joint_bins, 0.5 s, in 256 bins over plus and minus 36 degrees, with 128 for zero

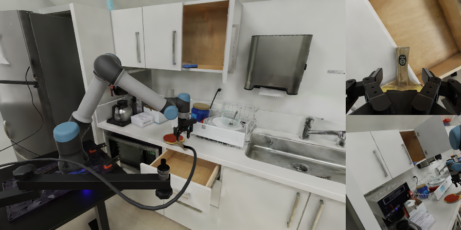R joints -217 -57 94 -126 -90 68, 595 -283 76, 0 0 -100, -96 27 0, 68. Camera -196 -978 657, 66 66 -37, 71 -71 0

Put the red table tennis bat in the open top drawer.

129 141 133 109 128 129 195
